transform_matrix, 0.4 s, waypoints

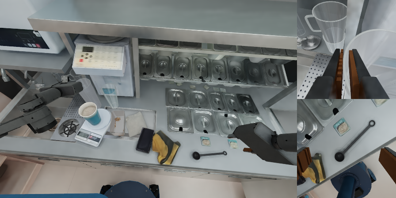R 381 -501 415, 28 3 -96, -66 -72 -21, 68. L 687 261 414, 82 8 -57, 12 -99 3, 5. Base. Camera 236 -117 908, 59 -3 -81, -1 -100 3
right matrix: 0.701 -0.658 0.275 0.381 -0.690 -0.723 0.031 -0.501 0.179 -0.212 -0.961 0.415; gripper: 0.068
left matrix: 0.561 0.118 0.819 0.687 0.094 -0.992 0.078 0.261 0.823 0.033 -0.568 0.414; gripper: 0.005
base: 0.000 0.000 0.000

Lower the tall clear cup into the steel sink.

right matrix: 0.701 -0.658 0.276 0.381 -0.690 -0.723 0.031 -0.501 0.179 -0.212 -0.961 0.414
left matrix: 0.398 0.101 0.912 0.649 0.106 -0.992 0.064 0.268 0.911 0.071 -0.406 0.429; gripper: 0.000
